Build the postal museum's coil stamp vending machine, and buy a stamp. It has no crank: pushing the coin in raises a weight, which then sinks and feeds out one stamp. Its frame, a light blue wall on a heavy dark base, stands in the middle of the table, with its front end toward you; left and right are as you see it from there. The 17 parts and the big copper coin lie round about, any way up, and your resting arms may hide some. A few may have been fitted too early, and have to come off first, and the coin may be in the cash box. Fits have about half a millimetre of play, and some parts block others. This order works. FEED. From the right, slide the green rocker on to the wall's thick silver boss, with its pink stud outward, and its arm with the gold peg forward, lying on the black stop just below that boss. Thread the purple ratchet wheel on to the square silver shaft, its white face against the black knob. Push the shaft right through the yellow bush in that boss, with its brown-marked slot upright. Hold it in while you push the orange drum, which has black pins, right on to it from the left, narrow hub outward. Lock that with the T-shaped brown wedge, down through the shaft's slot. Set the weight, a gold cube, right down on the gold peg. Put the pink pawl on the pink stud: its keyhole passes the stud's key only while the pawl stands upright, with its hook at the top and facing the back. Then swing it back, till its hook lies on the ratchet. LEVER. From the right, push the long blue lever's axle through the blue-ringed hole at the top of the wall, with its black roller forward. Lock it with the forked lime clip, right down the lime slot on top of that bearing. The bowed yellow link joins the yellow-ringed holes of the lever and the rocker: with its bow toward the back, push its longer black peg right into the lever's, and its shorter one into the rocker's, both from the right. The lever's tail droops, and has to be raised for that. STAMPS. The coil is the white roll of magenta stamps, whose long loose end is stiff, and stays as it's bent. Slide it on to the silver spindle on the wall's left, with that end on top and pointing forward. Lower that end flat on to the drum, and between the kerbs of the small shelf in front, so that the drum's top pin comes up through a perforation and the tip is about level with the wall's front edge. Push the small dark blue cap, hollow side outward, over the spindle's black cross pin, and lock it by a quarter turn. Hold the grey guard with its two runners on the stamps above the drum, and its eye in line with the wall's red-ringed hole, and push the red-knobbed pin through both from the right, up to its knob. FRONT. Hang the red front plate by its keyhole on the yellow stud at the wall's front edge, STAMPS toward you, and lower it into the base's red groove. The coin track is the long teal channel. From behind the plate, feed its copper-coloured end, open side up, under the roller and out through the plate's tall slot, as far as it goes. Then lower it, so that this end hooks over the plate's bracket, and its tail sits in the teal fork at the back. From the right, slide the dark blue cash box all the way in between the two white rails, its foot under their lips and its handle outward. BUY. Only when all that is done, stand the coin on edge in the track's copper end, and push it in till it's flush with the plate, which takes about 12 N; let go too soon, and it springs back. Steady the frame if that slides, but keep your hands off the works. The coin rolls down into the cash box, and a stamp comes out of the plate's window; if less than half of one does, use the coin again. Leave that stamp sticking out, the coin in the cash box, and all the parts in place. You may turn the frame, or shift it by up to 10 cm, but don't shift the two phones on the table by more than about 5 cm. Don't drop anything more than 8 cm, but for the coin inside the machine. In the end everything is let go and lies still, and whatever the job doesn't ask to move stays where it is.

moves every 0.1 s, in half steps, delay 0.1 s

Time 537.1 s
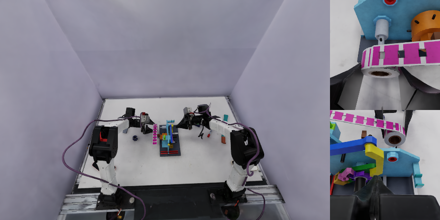C552 R517684360402520495495502600000 L484701368596527505503507400053

L516510503
L516512501
L516514499
L516512501
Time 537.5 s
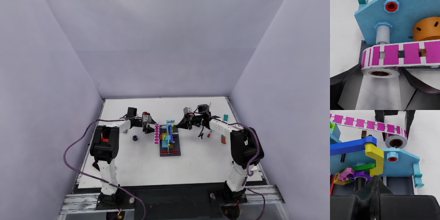C552 R517684360402520495495502600000 L487701369596526505503508400053

L516512501
L516510501
L516512501500498500490
L516512501
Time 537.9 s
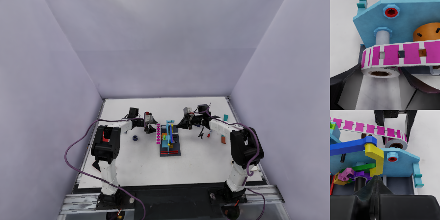C552 R517684360402520495495502600000 L489701369596527505503507400053

L516512499
L516510499
L500500500500500500490
hold
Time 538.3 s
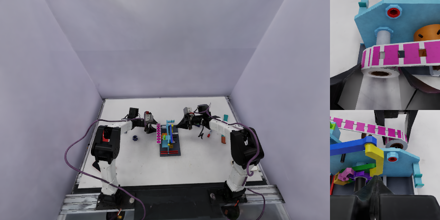C552 R517684360402520495495502600000 L489701369596526506505504400053

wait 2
L506504499
L510506500504502501490
L516508501506502499490
L520510499508504499490
L518510499508502499490
L518510499508502499490
L518510499508504499490
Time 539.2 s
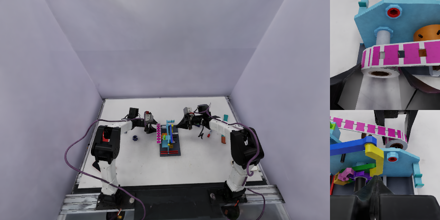C552 R517684360402520495495502600000 L489701369596526506505504400053

L518510499508504499490
L518510499508504501490
L518510499508504501490
L518510499508504501490
L518510499508504501490
L520510499508504501490
L522510500508504499490
L524510500508504499490
L526510500508504499490
L529510499508504499490
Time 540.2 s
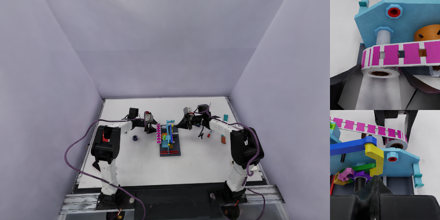C552 R517684360402520495495502600000 L489701369596526506505503400053

L531510499510504500490
L531510499510504500490
L531510499512506500490
L531510499512506500490
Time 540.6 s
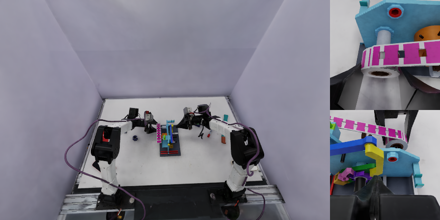C552 R517684360402520495495502600000 L489701369596526506506502400053

L531510499512506500490
L531510499512506500490
L529510499512506500490
L531510499512506500490
L531510499512506500490
L522508500510504500490
L514506502508502501490
L514506502508502501490
L508504501504502501490
L504502501502500500490
L502502500
L498500500
L492500497
L492500497
L492500497
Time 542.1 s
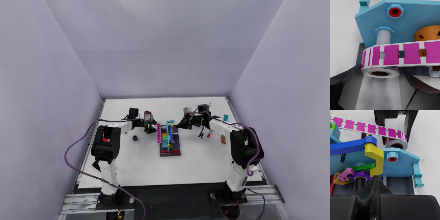C552 R517684360402520495495502600000 L489701369596526506506501400053

L494498499
L494496501
L493496503
L493496503
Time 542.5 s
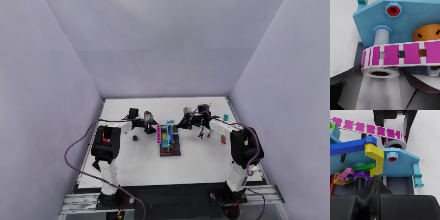C552 R517684360402520495495502600000 L489702368596527506506501400053

L494496501
L496496501
L498496500
L498496500
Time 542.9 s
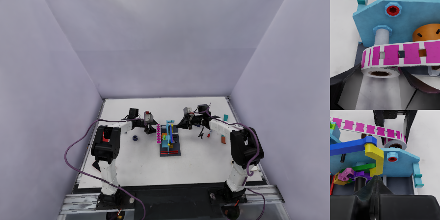C552 R517684360402520495495502600000 L489702368596527506505502400053

L498496500
L498496500
L498496500
hold
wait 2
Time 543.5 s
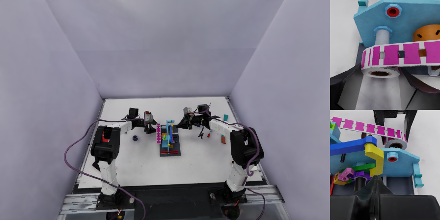C552 R517684360402520495495502600000 L489701369596527506505502400053

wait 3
L500504498
L502508498504502499490
L504510499506504499490
L506510501508506499490
L506506501508506499490
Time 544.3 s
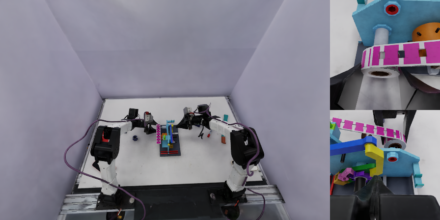C552 R517684360402520495495502600000 L489702368596527506505503400053

L506506501506504499490
L506506501
L506506501
L506506501
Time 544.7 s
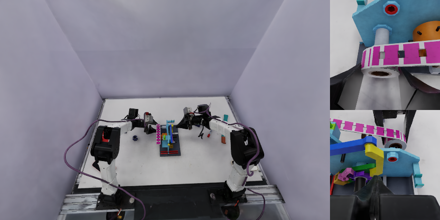C552 R517684360402520495495502600000 L489701369596527506504506400053

L506506501
L504506501
L502508500
L502508500
L502508500
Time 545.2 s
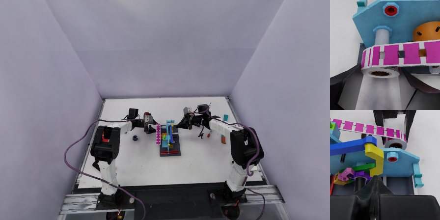C552 R517684360402520495495502600000 L489701369596526506504507400053

L500508500
L500508500
L500506500
hold
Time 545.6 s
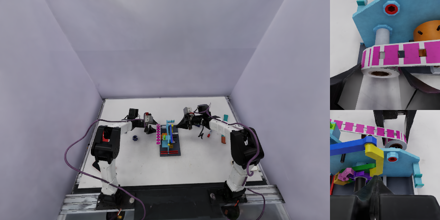C552 R517684360402520495495502600000 L489702369596526506504507400053

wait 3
L502498500
L506498501
L508498501
L510498502
L512500500
L514500500
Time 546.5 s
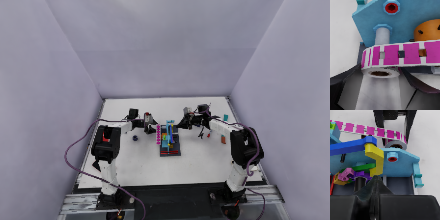C552 R517684360402520495495502600000 L489702369596526506504507400053

L514500500
L514502500
L510504500
L508504499
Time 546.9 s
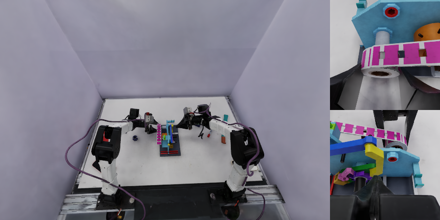C552 R517684361402520495495502600000 L490702369597525505503507400053

L506504499
L506504499
L506504499
L506504499
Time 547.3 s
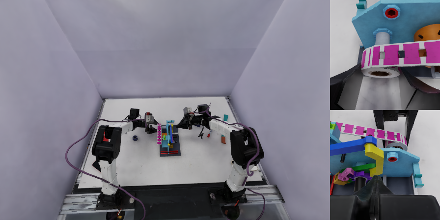C552 R517684361402520495495502600000 L491702369597525505503507400053

L504504499
L500504498
hold
L496504499
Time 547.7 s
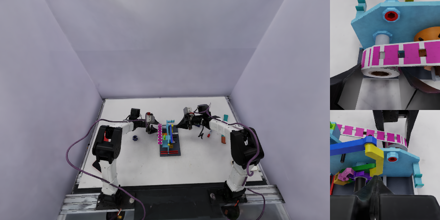C552 R517684361402520495495502600000 L492702369597525505503507400053

L496504499
L496502499
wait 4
L500500500
L502500500
L504500501
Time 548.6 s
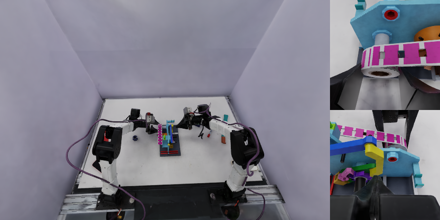C552 R517684361402520495495502600000 L491702369596526505504507400053

L506498501
L508498499
L510498500
L510498500
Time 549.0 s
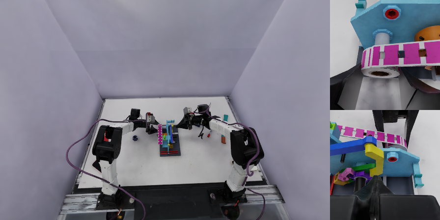C552 R517684361402520495495502600000 L491703369596526506504506400053

L510498502
L508498501
L508498501
L506498501
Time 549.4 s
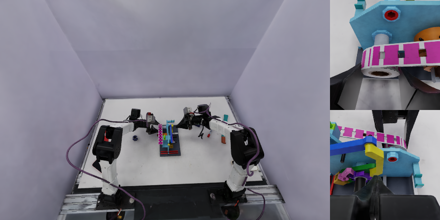C552 R517684361402520495495502600000 L492703369596526506504506400053

L506496503
L506498501
L504498501
L504498501
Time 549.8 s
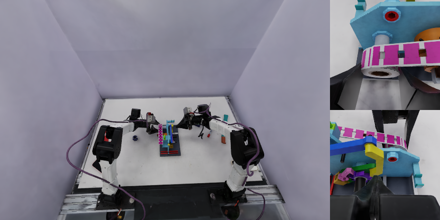C552 R517684361402520495495502600000 L492702369596526506504506400053

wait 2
L506500501
L510500500
L514500500
L518500501
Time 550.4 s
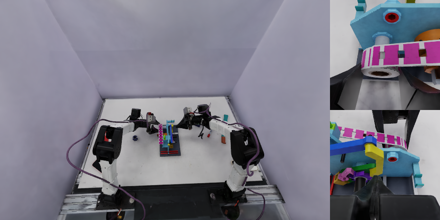C552 R517684361402520495495502600000 L493702369596526506504506400053

L520500501
L514502500
L512502500
L512502500
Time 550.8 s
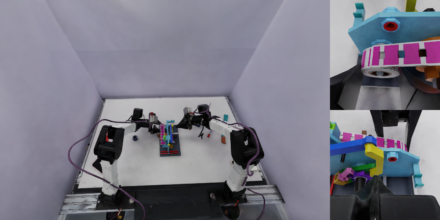C552 R517684361402520495495502600000 L496702369596527506504507400053

L514502500
L514502500
L516500501
L516500501
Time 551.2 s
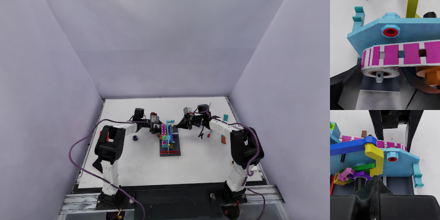C552 R517684361402520495495502600000 L498702369596527506504507400053

L510500500
L506500501
L504500501
L504500501
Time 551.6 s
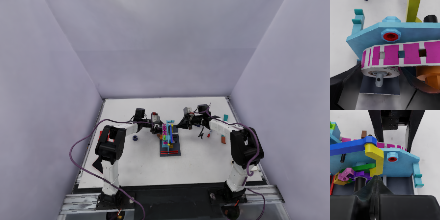C552 R517684361402520495495502600000 L499702369596527506505507400053

L504500501
L504500501
L504500501
L504500501
L504500501504502499490
L504500501509504497490
L502502500514504498490
L502500500518504499490
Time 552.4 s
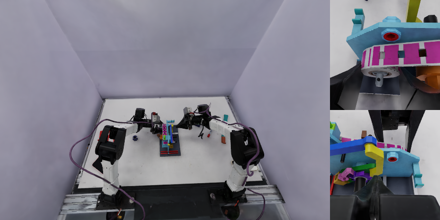C552 R517684361402520495495502600000 L499702369596527506505507400053

L500502500520504499490
L500500500522502502490
L500502500522502502490
L500502500524500504490
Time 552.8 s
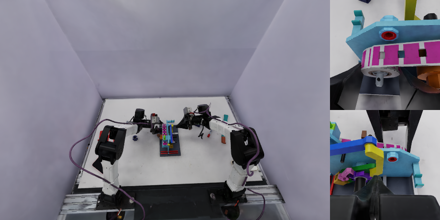C552 R517684361402520495495502600000 L499702369597525507504512401053

L500502500524500504490
L500502500524500504490
L500502500519500505490
L500502500515498506490
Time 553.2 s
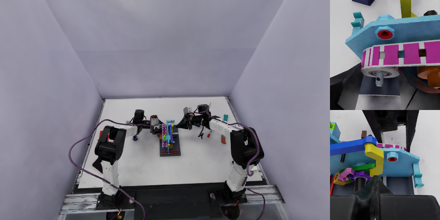C552 R517684361402520495495502600000 L499702369597524508503520402053

L500502500511498506490
L500502500509498506490
L500502500507498505490
L500502500507498505490
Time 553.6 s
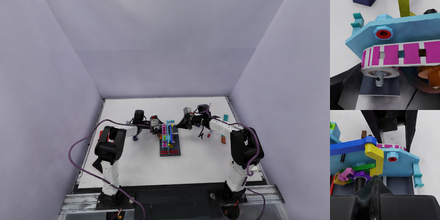C552 R517684361402520495495502600000 L499702369597523508503522403053

L500502500507496505490
L500502500507496505490
L500502500505494505490
L500502500505494505490
L498502500505494505490
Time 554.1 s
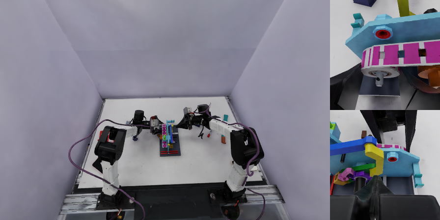C552 R517684361402520495495502600000 L499702369597523509503524403053

L498502502505494505490
L498502502505496507490
L498502502505496507490
L498502502503496507490
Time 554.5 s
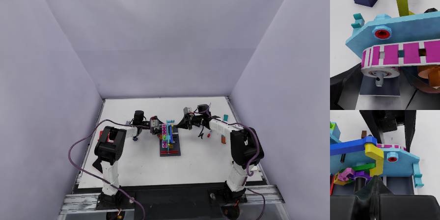C552 R517684361402520495495502600000 L499702369597523509504525403053

L498502502503496507490
L498502502503496507490
L498502502503496507490
L500502500505496507490
L502502498505496505490
L502502498507496505490
L502500498507494505490
L502500498507494505490
L502500498507496505490
L500500500505496505490
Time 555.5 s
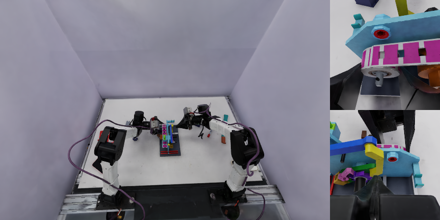C552 R517684361402520495495502600000 L499702369597522511504528404053

L498500500505496505490
L498500500505496505490
L498500500505496505490
L498500500503496507490
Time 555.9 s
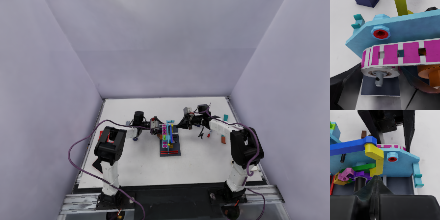C552 R517684361402520495495502600000 L499702369597522511504529404053

L498500500503496507490
L498500500503496505490
hold
hold
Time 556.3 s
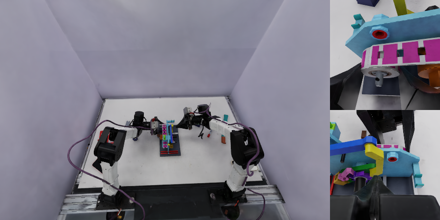C552 R517684361402520495495502600000 L499702369596523512505531405053

hold
hold
hold
L500500500494502499490
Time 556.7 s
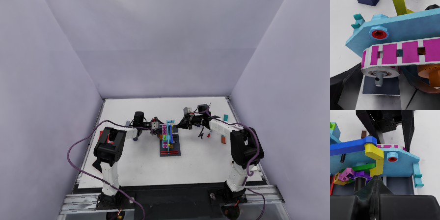C552 R517684361402520495495502600000 L499702369596524513505532405053

L500500498493504495490
L502500498493504495514
L502500500493504495514
L502500500495504495512
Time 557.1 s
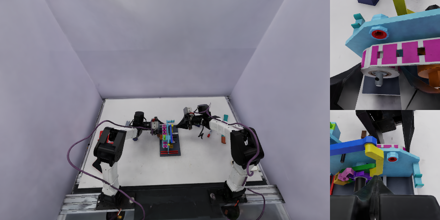C552 R517684361402520495495502600000 L499702369596524513505531405059

hold
L497498504
L497498504
L499496504
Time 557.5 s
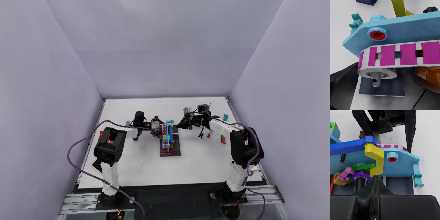C552 R517684361402520495495502600000 L499703368596524512505529404066

L499496504
L499498504
L490496498500502498500
L479496495498502500500
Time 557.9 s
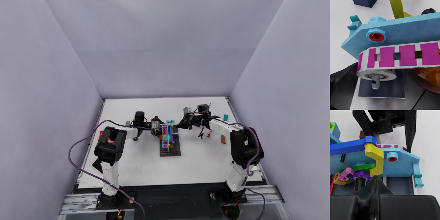C552 R517684361402520495495502600000 L500703368597523510503528404066

L462494494
L451490492
L444484495502500500500
L446476495508500501500
